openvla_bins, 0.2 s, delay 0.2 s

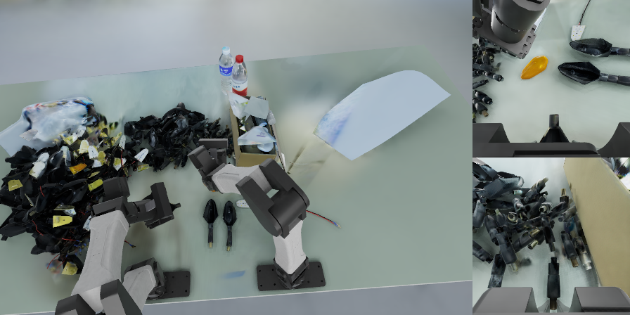R -63 43 953, 6 -32 95, 100 -1 -6, 8. L -224 165 818, 59 0 81, 34 91 -25, 44. Camera 844, -2 -53 -85

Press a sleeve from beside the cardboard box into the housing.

127 128 128 128 128 128 0 128 128 128 128 128 128 0
